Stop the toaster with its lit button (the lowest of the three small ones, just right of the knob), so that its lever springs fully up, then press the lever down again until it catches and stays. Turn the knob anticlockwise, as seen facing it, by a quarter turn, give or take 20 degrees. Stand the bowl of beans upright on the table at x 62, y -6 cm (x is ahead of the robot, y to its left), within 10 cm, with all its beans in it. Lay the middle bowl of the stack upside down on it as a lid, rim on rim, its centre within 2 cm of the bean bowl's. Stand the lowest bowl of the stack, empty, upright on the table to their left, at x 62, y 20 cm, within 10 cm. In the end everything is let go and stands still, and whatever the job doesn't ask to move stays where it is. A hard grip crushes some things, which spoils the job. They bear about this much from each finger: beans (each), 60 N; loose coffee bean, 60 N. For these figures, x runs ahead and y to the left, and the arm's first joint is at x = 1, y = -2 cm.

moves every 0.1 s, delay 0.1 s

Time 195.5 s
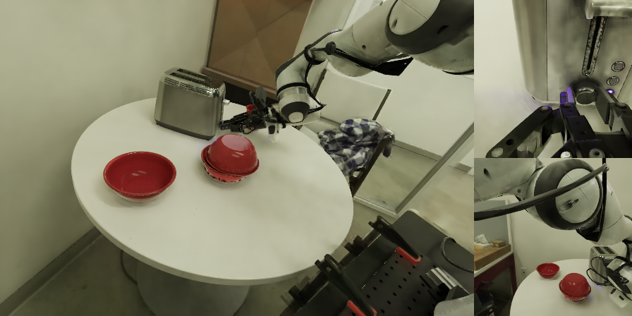C533 R508603451414548518517493598027e585490357

R501500500523500495490
R501500500522500495490
R501500500519501495490
R501500500515501496490
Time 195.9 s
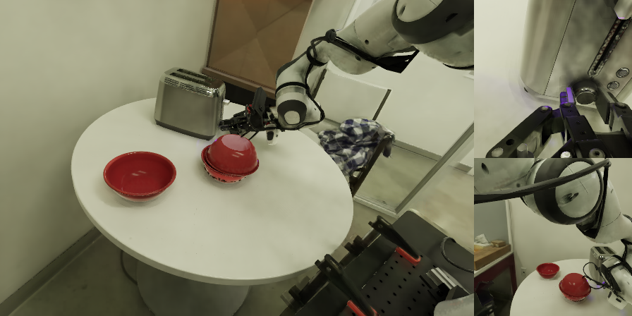C533 R508603451416546528515469594027e586487357

R501500499509501497490
R501500499505501498490
hold
hold
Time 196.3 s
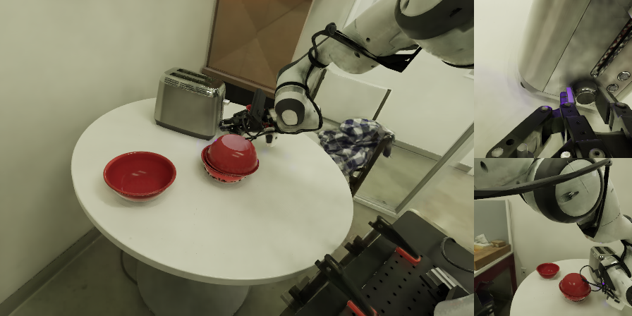C533 R508603451417545532515462591027e586486357

hold
hold
R500500499500501500516
R500500499500501500516
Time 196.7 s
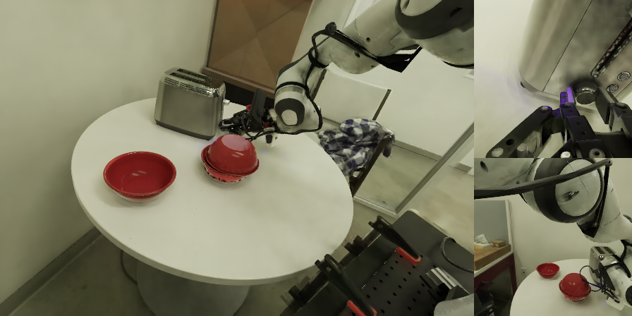C533 R508603451417545532514462591027e586486357

R500500499500501500516
R501501499500500499509
R503500501
R503500501
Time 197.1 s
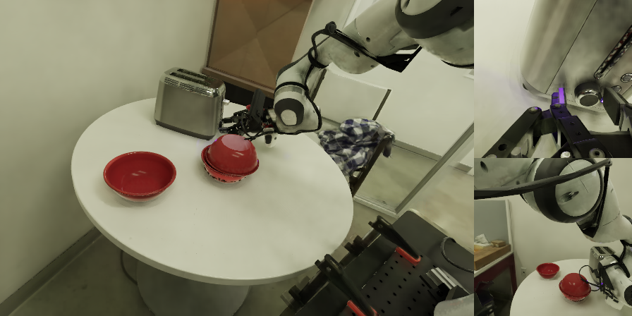C533 R508603451417545532515462591043e586486357

R503500501
R503500501
R503500501
R503500501
R503500501
R507500500
R511499499
R519499498
R526499496
R527501493498500501500
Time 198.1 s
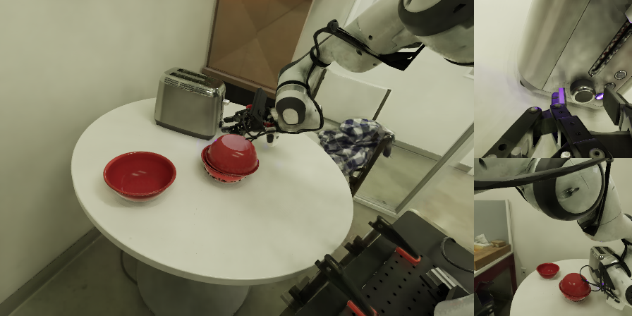C533 R511602452418546533515461591043e587485357

R524501491496499502500
R517500491492499504500
R510500490488498505500
R504501491482499506500
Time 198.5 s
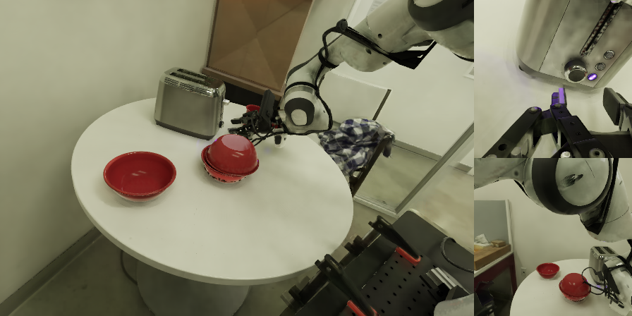C533 R517602451417546533517465592043e590483358

R500501492478499507500
R498502493475499508500
R497503496474500508500
R497504498473500507500
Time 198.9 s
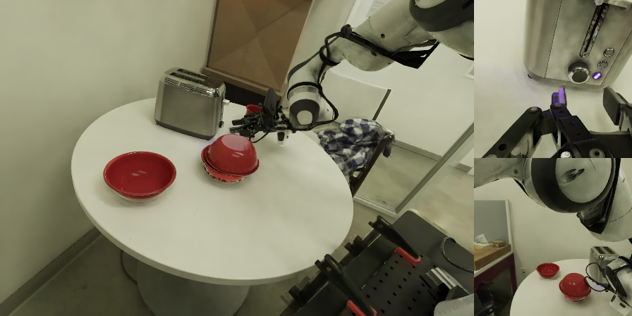C533 R517600449415546524519486597043e591483358

R496507499473500506500
R495510499473500505500
R494514499473499504500
R494515499475499503500
